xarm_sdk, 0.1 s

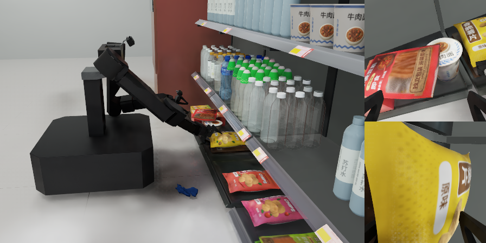R 601 40 72, 86 8 -50, 50 5 87, 78. L 435 235 218, 92 1 -38, -12 -94 -33, 99. Camera 142 -1757 858, 12 93 -34, 99 -13 0
right.set_servo_cartesian([601.3, 40.4, 71.9, 120.0, 0.3, 95.3])
right.set_gripper_position(666)
left.set_servo_cartesian([435.1, 234.9, 218.2, -139.3, -59.8, -44.0])
left.set_gripper_position(840)

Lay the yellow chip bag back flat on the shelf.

right.set_servo_cartesian([601.2, 39.3, 69.1, 120.1, 0.5, 95.1])
right.set_gripper_position(649)
left.set_servo_cartesian([435.1, 235.1, 218.2, -139.3, -59.8, -44.0])
left.set_gripper_position(839)
